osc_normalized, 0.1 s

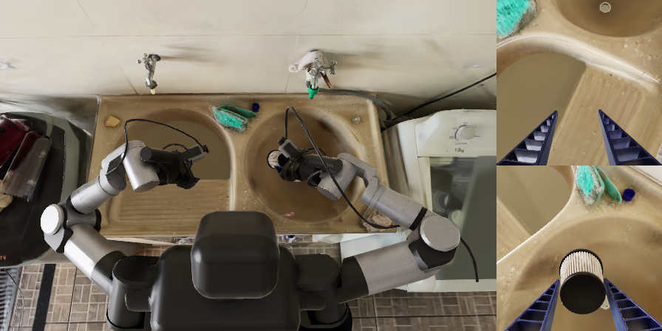R 394 -171 103, 44 50 -74, 75 -66 0, 59. L 348 126 132, 22 -39 -89, -89 -45 -2, 56. Camera 57 -43 1128, 30 -1 -95, -1 -100 1

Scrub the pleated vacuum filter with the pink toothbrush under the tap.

[0.058, -0.049, 0.005, 0.040, -0.035, -0.002, 0.23, -0.034, -0.065, -0.013, 0.025, 0.030, -0.035, 0.05]
